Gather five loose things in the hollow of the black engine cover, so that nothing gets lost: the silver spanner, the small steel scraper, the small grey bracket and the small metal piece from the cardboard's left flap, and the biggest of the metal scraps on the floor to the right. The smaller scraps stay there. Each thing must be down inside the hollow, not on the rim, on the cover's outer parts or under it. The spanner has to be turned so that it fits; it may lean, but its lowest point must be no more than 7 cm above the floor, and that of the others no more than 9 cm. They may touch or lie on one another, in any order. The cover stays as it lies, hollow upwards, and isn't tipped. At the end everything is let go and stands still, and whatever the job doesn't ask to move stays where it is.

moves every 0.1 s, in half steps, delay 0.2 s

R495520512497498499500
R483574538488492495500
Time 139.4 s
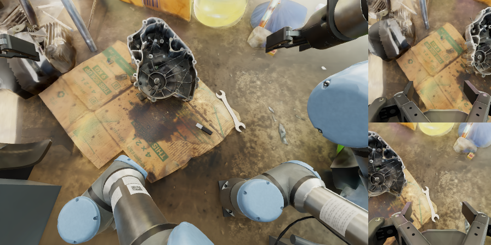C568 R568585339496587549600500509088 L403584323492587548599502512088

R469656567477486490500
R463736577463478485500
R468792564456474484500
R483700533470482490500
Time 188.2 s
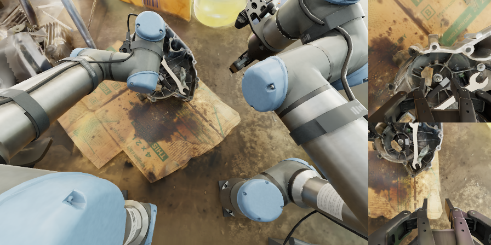C568 R546611345482594528576495565034 L466650368483595526504474597048

L427420546493504499500
L427418546493504499500
L427420546493504499500
L425422547493504499500
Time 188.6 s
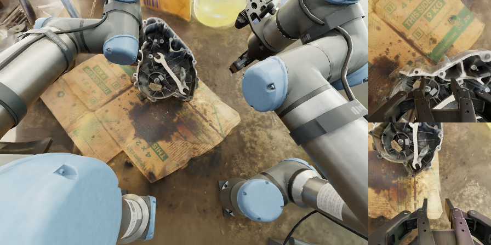C568 R546611345482594528576495565034 L453635376484596522507479598048

L453450531
L478480514
hold
hold
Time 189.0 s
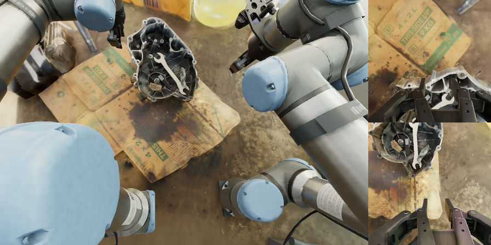C568 R546611345482594528576495565034 L442624383485597519509483598048

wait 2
L483522515499502498500
L438580554493504499500
L382656594488508499500
L342710608484510499500
L341714588485510497500
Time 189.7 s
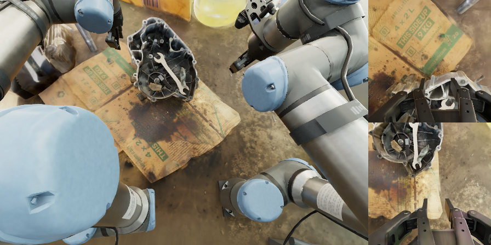C568 R546611345482594528576495565034 L436632388486598517511485598048

L382660554487506497500
L442580523495502498500
L483520506
hold
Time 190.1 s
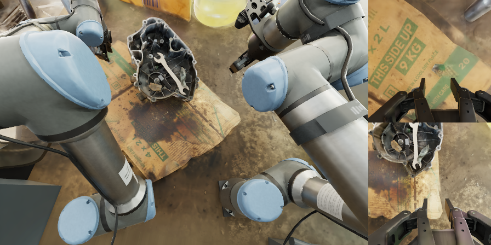C568 R546611345482594528576495565034 L411665402488599509515493599048

hold
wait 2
L498504501499516503508
L499508503499530503508
L499514503499542503508
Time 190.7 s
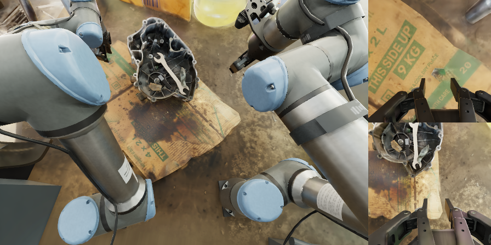C568 R546611345482594528576495565034 L410667403488599509516493598048

L499516503499540503500
L498518501497540504500
L496516502497540504500
L498516501497540504500
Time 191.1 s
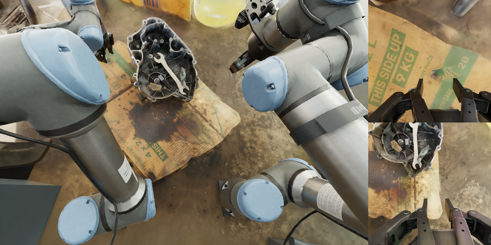C568 R546611345482594528576495565034 L410668403488599511539494592056

L499516503499540503500
L501512502499526503500
L498512501498514501500
L498512501
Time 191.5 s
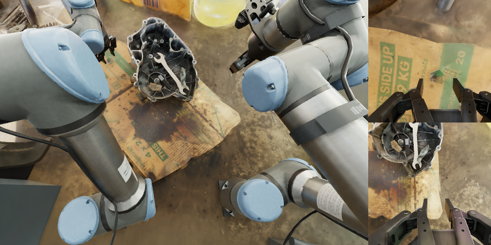C568 R546611345482594528576495565034 L410670404489599513560496580056

L498514501
L498510501500502500500
L498510501
L498510501
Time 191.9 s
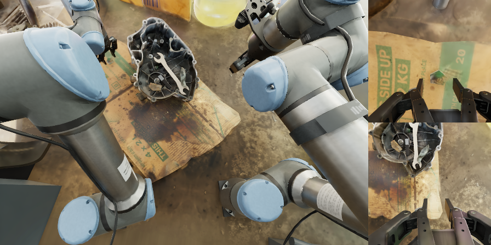C568 R546611345482594528576495565034 L409672404489599513563497578056

L500508500
L500508500
L500506500
L500508500
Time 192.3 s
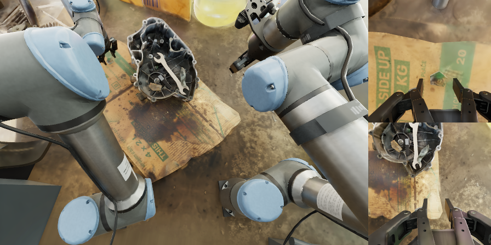C568 R546611345482594528576495565034 L409673404489599513564497577056

L500510500
L500510500
L500510500
L500508500
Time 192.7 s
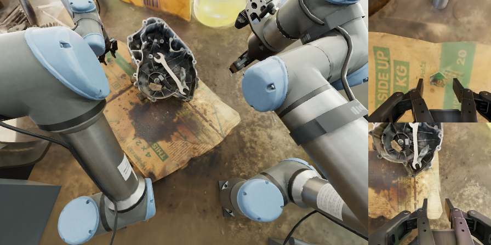C568 R546611345482594528576495565034 L409674404489599513564497577056

L498510501
L498510501
L498510501
L500508500
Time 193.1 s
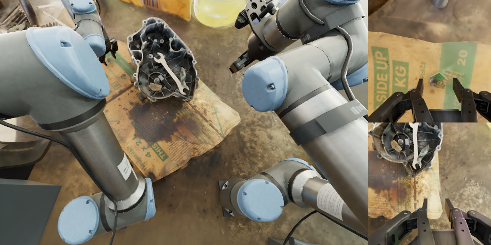C568 R546611345482594528576495565034 L409675404489599513564497577056

L500506500
L501504497
hold
hold
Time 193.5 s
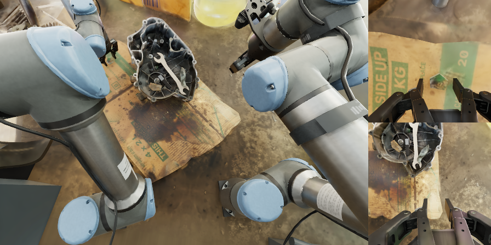C568 R546611345482594528576495565034 L409676405489599513564497577056

hold
hold
L500500500500502500460
L500500500500502500460
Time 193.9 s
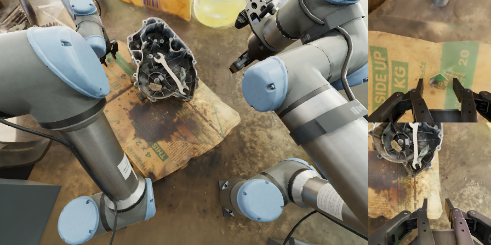C568 R546611345482594528576495565034 L409676404489599513564497577056

L500500500500502500460
L500500500500500500461
L500500500500500500468
L500500500500500500468
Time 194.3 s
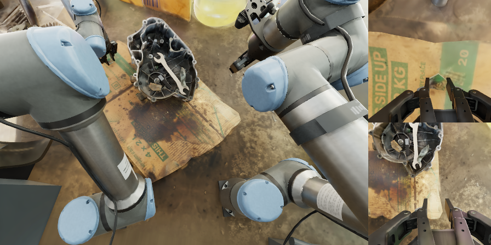C568 R546611345482594528576495565034 L409676404489599513564497577032

L500452500500500500468
L500406500
L509368495
L520368490
